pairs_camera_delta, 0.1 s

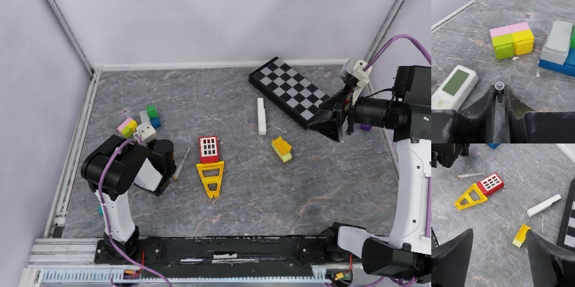R 240 -68 705, -80 -22 56, 50 -75 43, 62. L -269 2 1050, -66 -55 51, 75 -55 38, 9. Camera 955, -3 -49 -87

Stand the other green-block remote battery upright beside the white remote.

R: position x=+0 y=+0 z=+0 rotation rx=+0.1 ry=-0.1 rz=-0.1 | L: position x=-6 y=+3 z=-3 rotation rx=+4.3 ry=+0.1 rz=-3.1 grip=-9
